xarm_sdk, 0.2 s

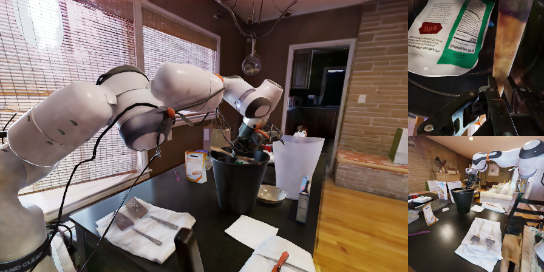R 727 -110 288, 6 48 -88, -99 12 0, 17. Camera 19 -610 556, 69 69 -21, 71 -71 1
arm.set_servo_cartesian([727.3, -110.0, 287.6, 180.0, 28.9, -97.1])
arm.set_gripper_position(163)

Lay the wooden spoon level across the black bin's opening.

arm.set_servo_cartesian([728.6, -105.5, 288.5, 179.8, 29.7, -97.2])
arm.set_gripper_position(0)
